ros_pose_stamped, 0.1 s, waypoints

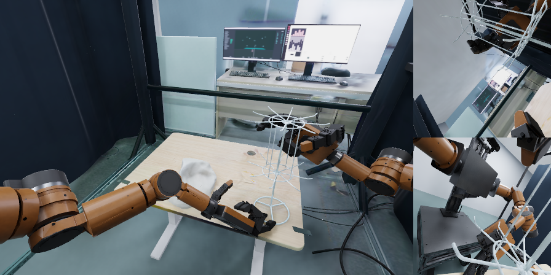R 612 -257 327, -69 72 3, -68 -67 29, 126, tips -95 -56 162, -161 -188 137, -137 -210 134, -38 -89 39, -19 -109 35. L 620 -138 110, 88 -40 27, -37 -92 -14, 150, tips -94 46 167, -173 200 128, -162 233 107, -37 91 42, -18 109 36. Base. Camera 89 1 649, 87 0 -50, 0 -100 0
right_pose: {position: {x: 0.6117, y: -0.2569, z: 0.3274}, orientation: {x: -0.594, y: 0.362, z: 0.695, w: 0.182}}
right_gripper: {position: 0.1256}
right_thumb: {thumb_x: -0.0946, thumb_y: -0.0557, thumb_z: 0.1623}
right_index: {index_x: -0.1614, index_y: -0.1879, index_z: 0.1370}
right_middle: {middle_x: -0.1372, middle_y: -0.2102, middle_z: 0.1341}
right_ring: {ring_x: -0.0377, ring_y: -0.0894, ring_z: 0.0391}
right_little: {little_x: -0.0185, little_y: -0.1089, little_z: 0.0355}
left_pose: {position: {x: 0.6205, y: -0.1379, z: 0.1097}, orientation: {x: 0.581, y: -0.170, z: 0.788, w: 0.111}}
left_gripper: {position: 0.1499}
left_thumb: {thumb_x: -0.0939, thumb_y: 0.0465, thumb_z: 0.1667}
left_index: {index_x: -0.1731, index_y: 0.2002, index_z: 0.1277}
left_middle: {middle_x: -0.1616, middle_y: 0.2330, middle_z: 0.1075}
left_ring: {ring_x: -0.0371, ring_y: 0.0906, ring_z: 0.0420}
left_little: {little_x: -0.0180, little_y: 0.1091, little_z: 0.0356}
base: {forward: 0.0000, left: 0.0000, turn_left: 0.000}

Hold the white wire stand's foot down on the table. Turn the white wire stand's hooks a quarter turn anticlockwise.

right_pose: {position: {x: 0.6104, y: -0.2583, z: 0.3279}, orientation: {x: -0.564, y: 0.417, z: 0.669, w: 0.245}}
right_gripper: {position: 0.1305}
right_thumb: {thumb_x: -0.0947, thumb_y: -0.0541, thumb_z: 0.1631}
right_index: {index_x: -0.1651, index_y: -0.1912, index_z: 0.1338}
right_middle: {middle_x: -0.1411, middle_y: -0.2139, middle_z: 0.1307}
right_ring: {ring_x: -0.0379, ring_y: -0.0892, ring_z: 0.0381}
right_little: {little_x: -0.0191, little_y: -0.1094, little_z: 0.0348}
left_pose: {position: {x: 0.6203, y: -0.1387, z: 0.1102}, orientation: {x: 0.584, y: -0.167, z: 0.788, w: 0.104}}
left_gripper: {position: 0.1510}
left_thumb: {thumb_x: -0.0942, thumb_y: 0.0461, thumb_z: 0.1669}
left_index: {index_x: -0.1733, index_y: 0.2004, index_z: 0.1274}
left_middle: {middle_x: -0.1617, middle_y: 0.2330, middle_z: 0.1073}
left_ring: {ring_x: -0.0372, ring_y: 0.0907, ring_z: 0.0421}
left_little: {little_x: -0.0186, little_y: 0.1095, little_z: 0.0346}
base: {forward: 0.0000, left: 0.0000, turn_left: -0.001}
